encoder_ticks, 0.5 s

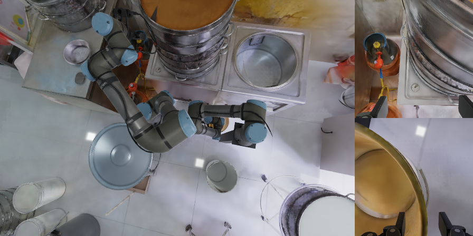R joints 2 -208 -97 33 88 256, 130 -106 -528, 1 -3 -100, -28 96 -3, 46. L joints -45 -54 -110 -86 72 40, 369 413 521, 48 0 -88, 3 -100 1, 87. Camera -133 1 1296, 14 12 -98, 20 -97 -9
2074,-322,948,2421,3048,4961,46,1536,1438,801,1066,2869,2500,87

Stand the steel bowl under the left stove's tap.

2073,-270,869,2448,3049,4960,45,1562,1428,787,1083,2876,2537,87
